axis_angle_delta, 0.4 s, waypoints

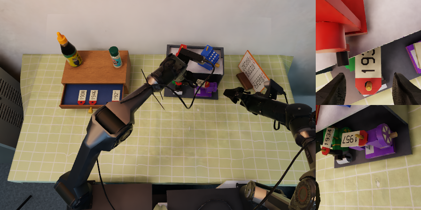R 325 -251 171, 58 47 -67, -8 -78 -62, 95. L 439 -56 125, 38 -16 -91, -43 -90 -2, 41. Camera -13 19 861, 40 2 -91, 2 -100 -1

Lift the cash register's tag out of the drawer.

right position: 0.0 0.0 0.0; gripper: 9.6
left position: -5.4 13.9 6.4; rotation: 0.07 0.41 0.91 13.9; gripper: 4.3
